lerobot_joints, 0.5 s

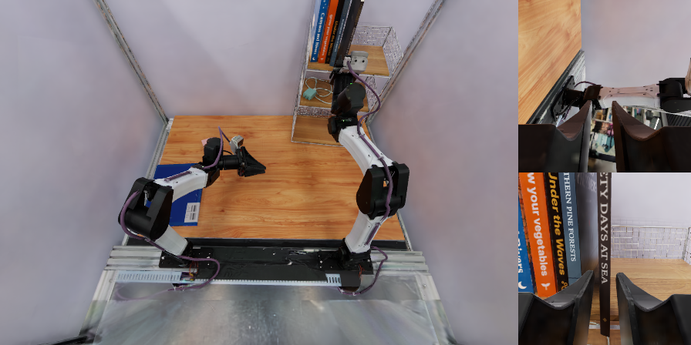R joints 9 108 94 43 15 -10, 576 -262 459, 87 -11 49, -15 -99 3, 20. L joints -22 93 49 22 54 -73, 299 15 198, 20 -96 -20, 6 -20 98, 15. Camera -114 11 864, 51 2 -86, 2 -100 -1
{"right_j1.pos": 9.3, "right_j2.pos": 107.8, "right_j3.pos": 93.7, "right_j4.pos": 43.0, "right_j5.pos": 15.1, "right_j6.pos": -10.0, "right_grip.pos": 24, "left_j1.pos": -21.6, "left_j2.pos": 93.3, "left_j3.pos": 49.3, "left_j4.pos": 22.0, "left_j5.pos": 54.5, "left_j6.pos": -72.9, "left_grip.pos": 18}

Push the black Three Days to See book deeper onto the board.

{"right_j1.pos": 9.3, "right_j2.pos": 107.6, "right_j3.pos": 93.2, "right_j4.pos": 42.1, "right_j5.pos": 14.1, "right_j6.pos": -10.4, "right_grip.pos": 26, "left_j1.pos": -21.6, "left_j2.pos": 93.3, "left_j3.pos": 49.3, "left_j4.pos": 22.0, "left_j5.pos": 54.5, "left_j6.pos": -72.9, "left_grip.pos": 18}
